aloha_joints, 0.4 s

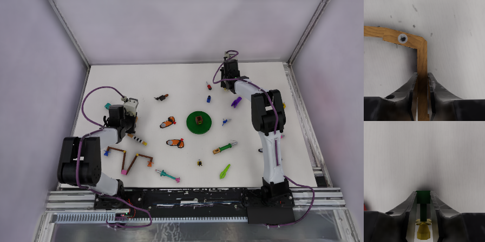R joints 13 138 103 -6 12 9, 599 -194 23, 76 -3 -65, -3 -100 1, 19. L joints -2 88 34 9 7 12, 348 281 25, 68 -15 -71, -26 -96 -5, 12. Camera -150 17 968, 48 2 -88, -1 -100 -3
[-0.033, 1.543, 0.590, 0.158, 0.123, 0.206, 0.14, 0.228, 2.406, 1.790, -0.104, 0.213, 0.152, 0.21]

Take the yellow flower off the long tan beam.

[-0.030, 1.546, 0.580, 0.166, 0.131, 0.213, 0.00, 0.226, 2.409, 1.788, -0.091, 0.207, 0.150, 0.00]
